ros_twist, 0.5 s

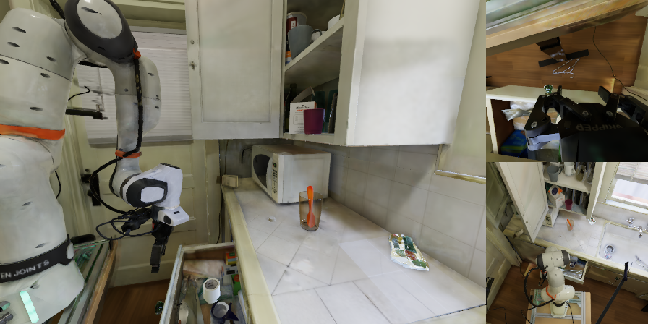R 237 84 -68, -19 -3 -98, 24 97 -7, 87. Camera 260 -535 384, 44 88 -18, 90 -44 -1

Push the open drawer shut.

twist: {linear: {x: 0.105, y: -0.025, z: -0.029}, angular: {x: 0.04, y: -0.28, z: -0.01}}
gripper: {position: 0.087}
